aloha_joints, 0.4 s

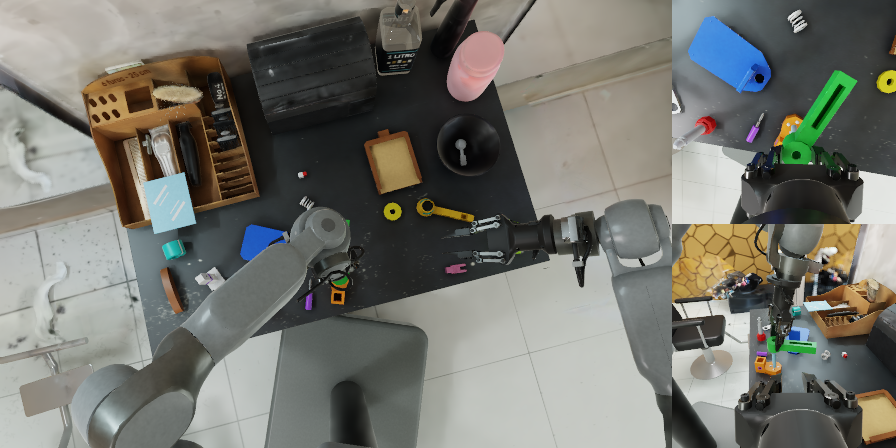R joints 54 44 -92 68 78 2 -83, 521 -95 233, -18 82 -54, 97 22 2, 30. L joints 105 69 -64 -92 132 23 -65, 437 104 118, -15 -11 -98, 55 -83 1, 41. Camera 421 114 1150, 12 1 -99, 14 -99 1
[1.835, 1.211, -1.117, -1.599, 2.306, 0.409, -1.143, 0.46, 0.947, 0.770, -1.613, 1.187, 1.364, 0.033, -1.445, 0.34]

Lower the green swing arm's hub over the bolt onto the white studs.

[1.857, 1.199, -1.131, -1.604, 2.324, 0.398, -1.139, 0.30, 0.947, 0.770, -1.613, 1.187, 1.364, 0.033, -1.445, 0.34]
